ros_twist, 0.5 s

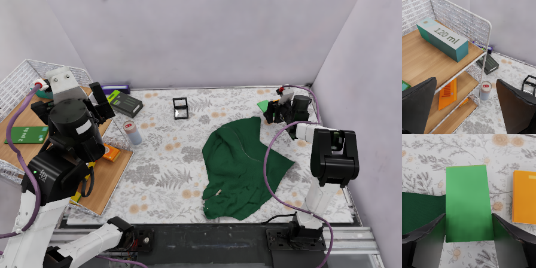R 523 -292 91, 84 32 -43, 34 -94 -3, 56. L 251 324 478, 87 48 -7, 48 -88 -2, 83. Camera -121 7 903, 55 2 -84, 0 -100 -3

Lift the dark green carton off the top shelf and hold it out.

right_twist: {linear: {x: -0.002, y: 0.000, z: -0.004}, angular: {x: 0.00, y: 0.01, z: 0.00}}
right_gripper: {position: 0.015}
left_twist: {linear: {x: -0.043, y: 0.107, z: -0.007}, angular: {x: 0.00, y: 0.00, z: 0.67}}
left_gripper: {position: 0.084}
